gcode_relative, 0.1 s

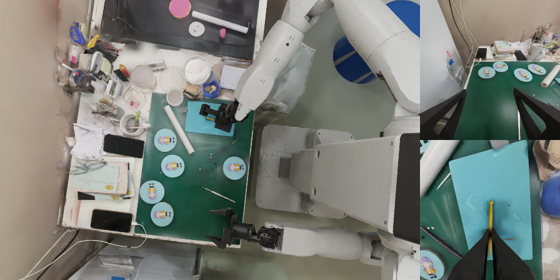R 458 -166 26, 27 6 -96, -18 -98 -11, 6. L 452 232 152, 95 -2 -32, -2 -100 1, 89. Camera 483 -13 1214, 0 -6 -100, -99 -11 0

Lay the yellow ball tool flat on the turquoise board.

T1 G91 G1 X0.6 Y0.2 Z0.7 A-0.3 B-0.1 C0.0 S19.4
